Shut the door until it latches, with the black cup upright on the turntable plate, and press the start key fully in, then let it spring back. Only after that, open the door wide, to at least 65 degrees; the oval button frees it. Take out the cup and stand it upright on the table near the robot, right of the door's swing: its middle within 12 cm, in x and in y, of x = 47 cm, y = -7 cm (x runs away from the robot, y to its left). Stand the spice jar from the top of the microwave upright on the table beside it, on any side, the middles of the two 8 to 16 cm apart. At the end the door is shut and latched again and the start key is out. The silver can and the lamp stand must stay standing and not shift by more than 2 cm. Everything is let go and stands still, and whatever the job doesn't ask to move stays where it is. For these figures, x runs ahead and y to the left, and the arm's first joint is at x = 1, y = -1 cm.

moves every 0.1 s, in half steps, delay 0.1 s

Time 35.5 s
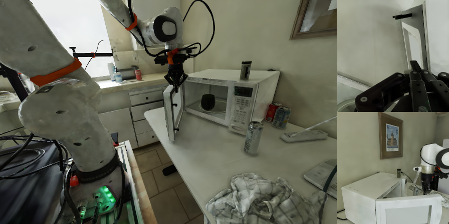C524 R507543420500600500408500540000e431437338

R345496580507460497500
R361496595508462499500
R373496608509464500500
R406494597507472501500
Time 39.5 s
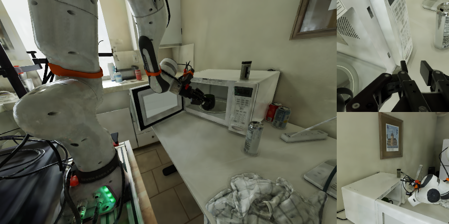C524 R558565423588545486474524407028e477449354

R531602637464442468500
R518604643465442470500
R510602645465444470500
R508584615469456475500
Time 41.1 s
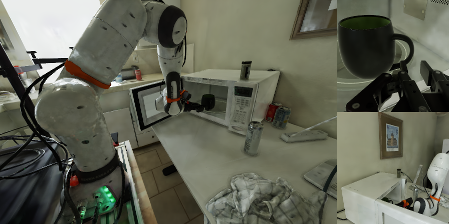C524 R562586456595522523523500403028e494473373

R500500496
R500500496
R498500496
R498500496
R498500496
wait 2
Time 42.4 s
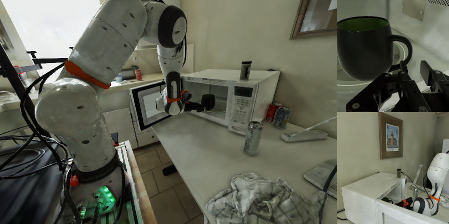C524 R564585456595521521522500402028e494473373

R555508515
R554512517
R550516519
R544518520497494503500
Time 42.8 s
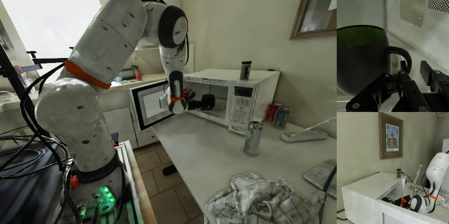C524 R570584456596521520520501402028e495473372

R532518517497494503500
R522516514499494503500
R515516513499494503500
R512516512499494503500
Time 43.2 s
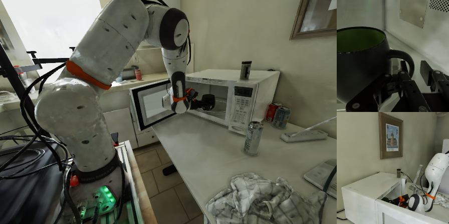C524 R574584457596521519519500402028e496475373

R511514510499494503500
R509514511499492503500
R510512508498494501500
R509508505
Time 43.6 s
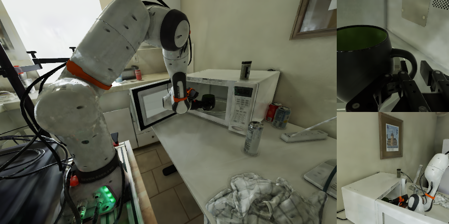C524 R574585458595522521521500402028e497476373

R503506503
hold
hold
R498496501
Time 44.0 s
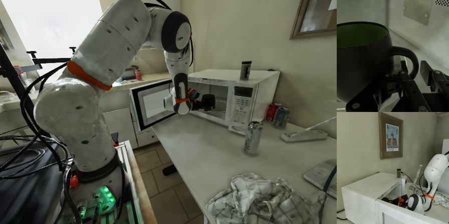C524 R575586458595523522522500403028e497477372

R498496501
R498496501
R498496501
R496496502
R496496502
R498496501
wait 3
R499498498500500500472
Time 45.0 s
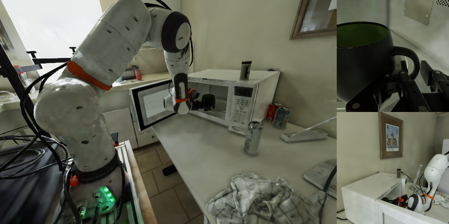C524 R575586459595522522522500403028e497477373

R499498498500500500472
R499498498500500500476
R499498498500500500486
R498484495500500500486
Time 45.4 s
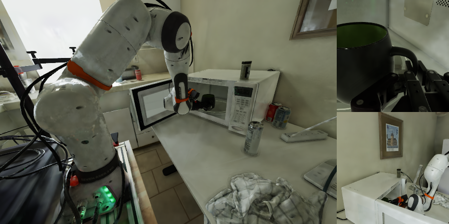C524 R575586459595522522522500403014e497477372

R497468493500500500486
R493454490
R491446484
R494452481
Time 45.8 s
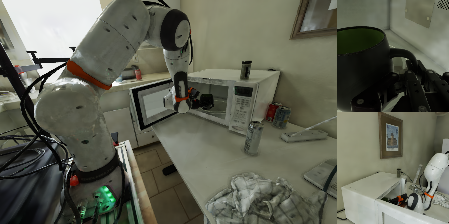C524 R575584459595523523524499403012e497475372

R498458481
R502464484
R504470485504504498490
R505472487504504498490
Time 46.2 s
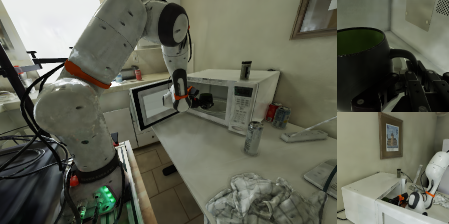C524 R574582459594523523525498403012e495472371

R506472489504504498490
R505472491504504498490
R502478495
R498488496
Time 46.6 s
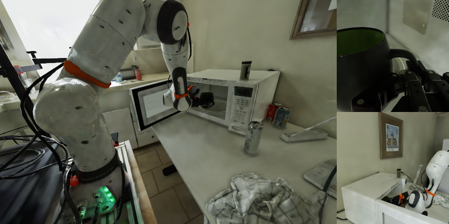C524 R575579457595523522523499403012e495471370

R497498499
R497504499
R500506500
R501504502
